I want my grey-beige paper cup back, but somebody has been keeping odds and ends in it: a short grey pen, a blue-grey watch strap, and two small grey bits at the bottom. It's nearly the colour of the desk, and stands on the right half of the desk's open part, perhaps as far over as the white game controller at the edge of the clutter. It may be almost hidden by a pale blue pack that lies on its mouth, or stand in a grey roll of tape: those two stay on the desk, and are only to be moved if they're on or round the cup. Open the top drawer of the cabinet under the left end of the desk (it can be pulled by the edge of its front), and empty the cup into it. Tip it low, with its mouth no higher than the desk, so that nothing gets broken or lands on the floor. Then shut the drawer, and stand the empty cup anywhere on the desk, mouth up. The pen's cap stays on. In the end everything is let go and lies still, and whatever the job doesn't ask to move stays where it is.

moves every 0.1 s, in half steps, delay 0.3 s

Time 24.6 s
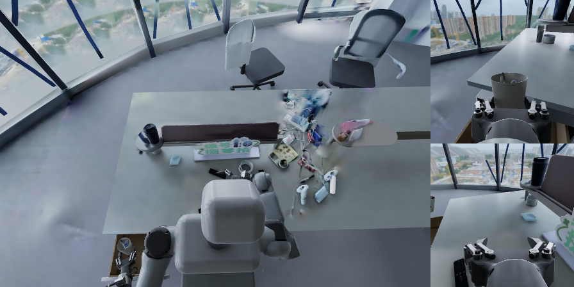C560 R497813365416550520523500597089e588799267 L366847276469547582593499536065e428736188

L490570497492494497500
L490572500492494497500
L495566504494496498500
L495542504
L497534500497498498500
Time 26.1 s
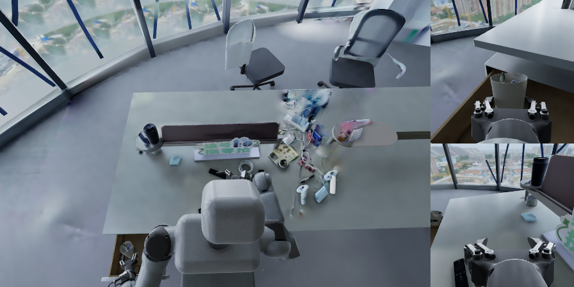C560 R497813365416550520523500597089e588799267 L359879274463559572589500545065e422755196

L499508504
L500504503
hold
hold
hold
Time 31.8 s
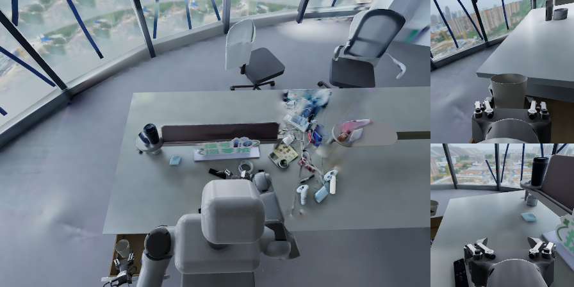C560 R497813365416550520523500597089e588799267 L359855274461552576592516537066e427742190

L513486571518502503500
L513500568515502503500
L508498567516502504500
L509500570516500504500
L508500565515500503500
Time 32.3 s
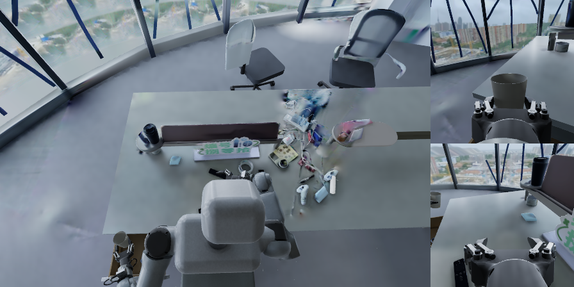C560 R497813365416550520523500597089e588799267 L361843287459539583590504543066e428740189

L509500566516502504500
L507504566516502504500
L506506563515500503500
L504516550508500503500
L503524537
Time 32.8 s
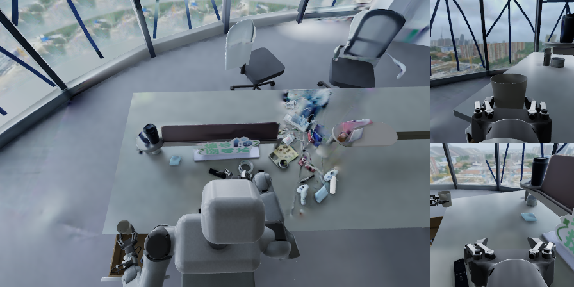C560 R497813365416550520523500597089e588799267 L362842305458524588590501543066e428753193

L502524528502500501500
L501520523
L502518518
L502514514
L502512511502502501500
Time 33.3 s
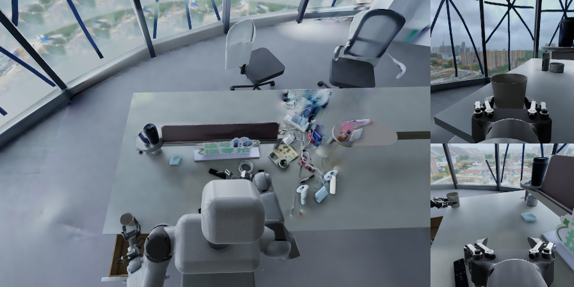C560 R497813365416550520523500597089e588799267 L363846315458519589590500543066e428764199

L500510510e507516510
L500512507e509516509
L500512503
L502514501
L500512500
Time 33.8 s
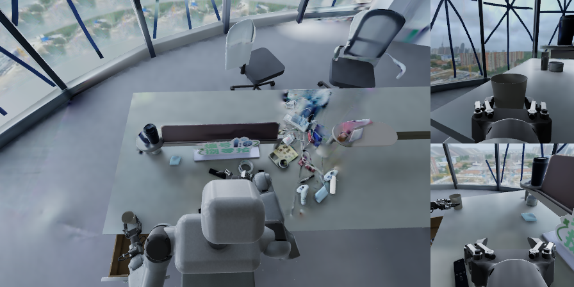C560 R497813365416550520523500597089e588799267 L363849319458518589591500542066e428768202

L501512498
L504512498
L504512498
L504512498
L502510497
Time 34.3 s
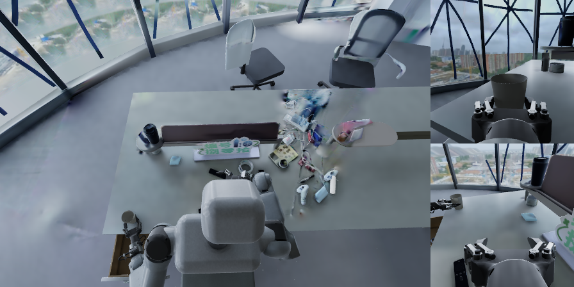C560 R497813365416550520523500597089e588799267 L363849319458516589590501543066e429770203

L504510498
L504512498
L504512498
L504512498497500498525
L504510498497500498525
L502504497500500500517
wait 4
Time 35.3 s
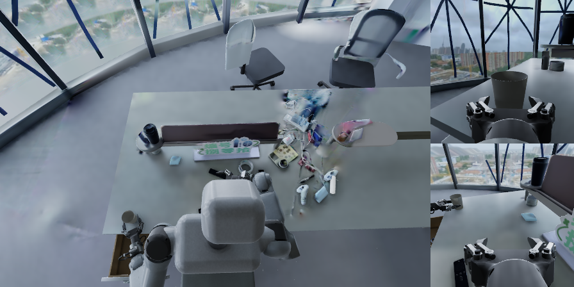C560 R497813365416550520523500597089e588799267 L363851319458517589590500543088e429769203

L512492479497500498500
L523486455492500497500
L527486435485500494500
L526484433481500492500
L525480441483502493500
L519496440483504493500e482428470
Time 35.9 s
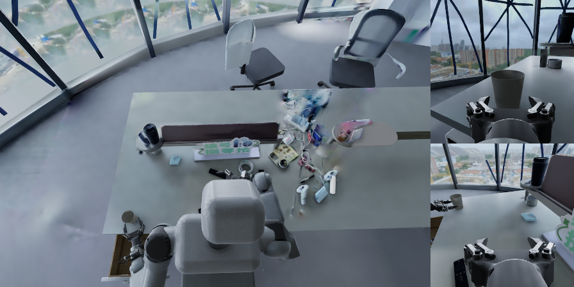C560 R497813365416550520523500597089e588799267 L367850313459522588591500542088e430764199

L515510434482506494500e472434480
L516518437482508497500
L516522437484508496500
L515524434482510494500
L511526434481508496500
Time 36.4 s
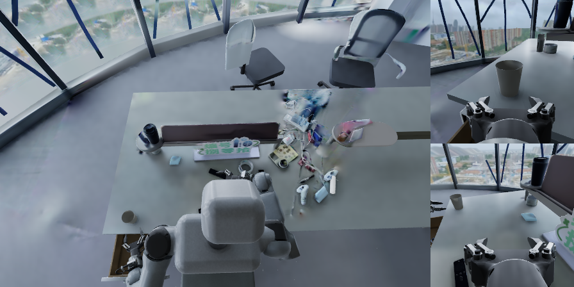C560 R497813365416550520523500597089e588799267 L372850297463538585592502539088e429747191

L509526433482508497500
L513526431482510497500
L512526432482508497500e477462498
L513526433481508496500e478466499
L513526431481510496500
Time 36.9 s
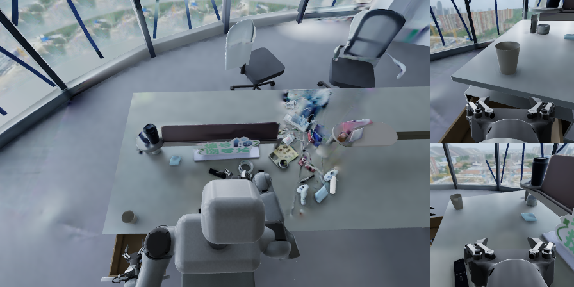C560 R497813365416550520523500597089e588799267 L376856282472552581595503531088e426738189

L511524434482510497500
L509524433482508497500
L513526431481508496500
L512526432482508494500
L512524432484510496500
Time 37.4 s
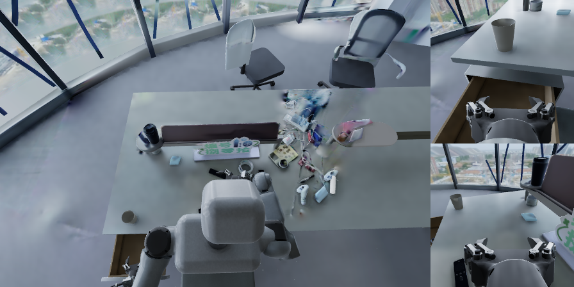C560 R497813365416550520523500597089e588799267 L379862266480565574597505523088e422731189

L513526428481510496500
L512524432481508496500
L512522435482508497500
L513524431482510497500
L513524431482508497500
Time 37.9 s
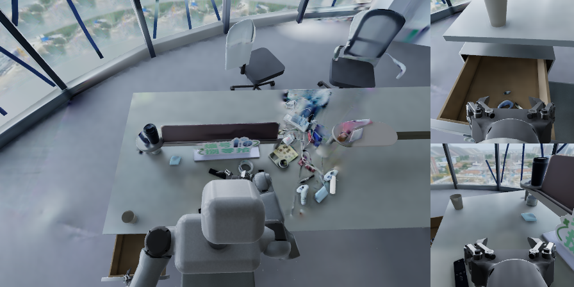C560 R497813365416550520523500597089e588799267 L383869250488576564599504514088e419727189

L510524431481508496500e497498500
L511524429481510496500
L507522436482508497500
L508540451488506496500
L507558466492504497500
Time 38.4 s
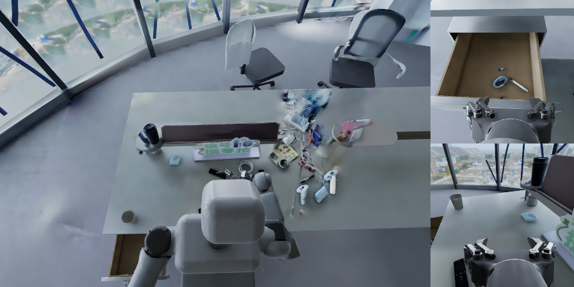C560 R497813365416550520523500597089e588799267 L387875233496586552600502505088e416726190

L504556478494502498500
L499556502
L496562519
L499552526
L498524530
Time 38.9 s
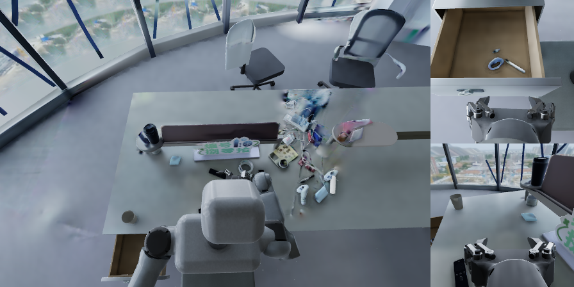C560 R497813365416550520523500597089e588799267 L389887224500590544600500501088e415733192

L497506535
L497498555
L497498566
L497494586509502501500
L498494602516502502500
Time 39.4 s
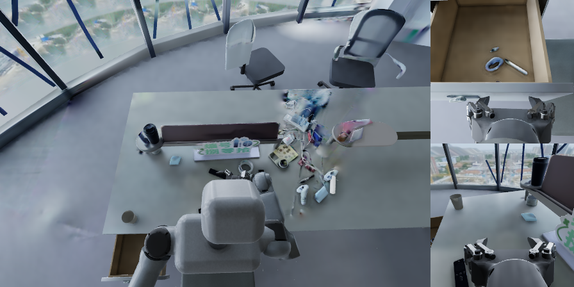C560 R497813365416550520523500597089e588799267 L389895230500590543600499501088e414741194

L497494594516502502500e505524506
L497494589514502501500
L497494586513500499500
L499496570510500500500
L499496576513500499500
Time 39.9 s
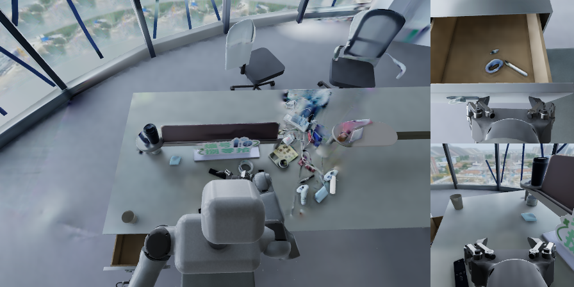C560 R497813365416550520523500597089e588799267 L389895247500588547600500500089e413744195

L498494585514500501500
L498494578513500499500
L499494580513500499500
L498494585514500501500
L499494576512502501500
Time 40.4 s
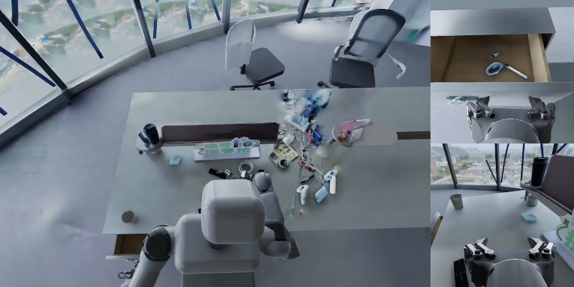C560 R497813365416550520523500597089e588799267 L389895261500585553600500501089e413749197

L500494579512502501500
L499494583513500499500
L499494573512500501500
L499494573507500500500
L500496572
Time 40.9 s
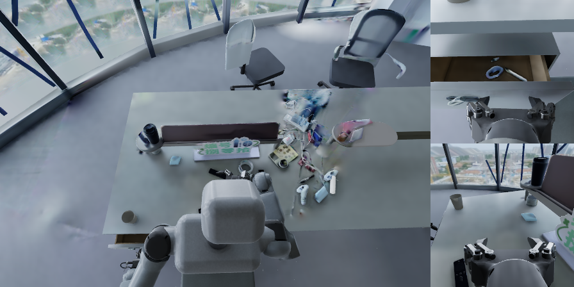C560 R497813365416550520523500597089e588799267 L388895279500580560600500501089e412756201

L499494563e499524514
L500490559e503522512
L501492540
L500494524
L499458484
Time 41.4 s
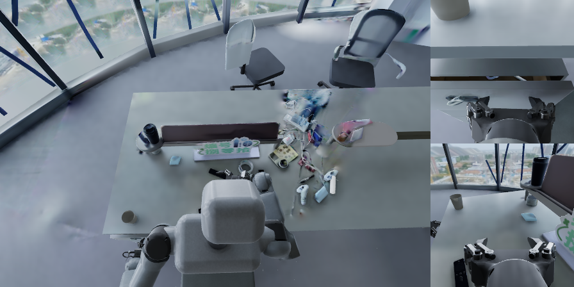C560 R497813365416550520523500597089e588799267 L388895294500578562600500501089e411761204

L501420451
L499442457
L501484481
L502496504
hold
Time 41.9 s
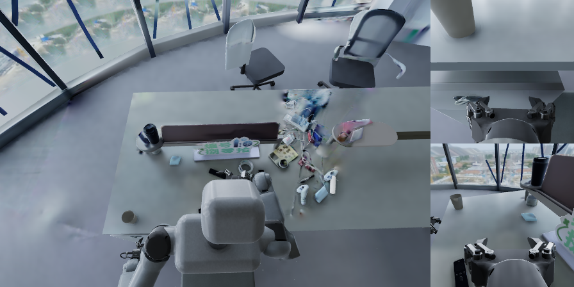C560 R497813365416550520523500597089e588799267 L388887291500577564600500501089e412756201

hold
hold
hold
hold
hold
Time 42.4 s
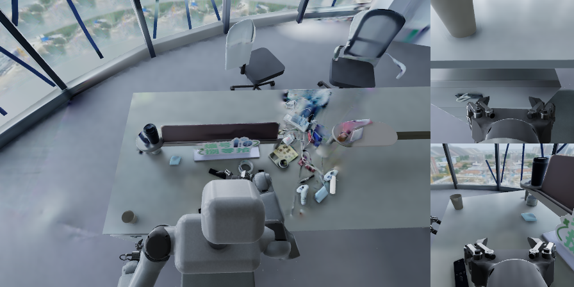C560 R497813365416550520523500597089e588799267 L388885290500577564600500500089e412753199

hold
hold
hold
hold
hold
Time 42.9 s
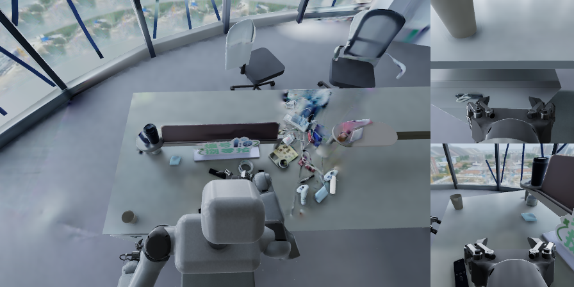C560 R497813365416550520523500597089e588799267 L388885290500577564600500500089e412753199

hold
hold
hold
hold
hold
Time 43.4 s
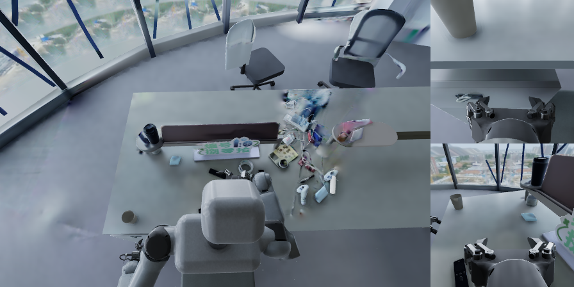C560 R497813365416550520523500597089e588799267 L388885290500577564600500500089e412753199

done
